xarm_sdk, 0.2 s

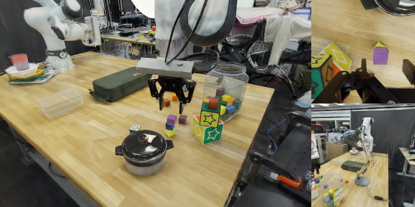R 460 162 107, 0 -1 -100, 90 44 -1, 59. Camera 116 518 405, 66 -56 -49, -66 -75 -3
arm.set_servo_cartesian([459.5, 161.9, 107.5, -179.7, 0.2, 116.2])
arm.set_gripper_position(574)

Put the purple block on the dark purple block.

arm.set_servo_cartesian([458.4, 161.8, 100.1, -179.8, 0.2, 116.0])
arm.set_gripper_position(573)
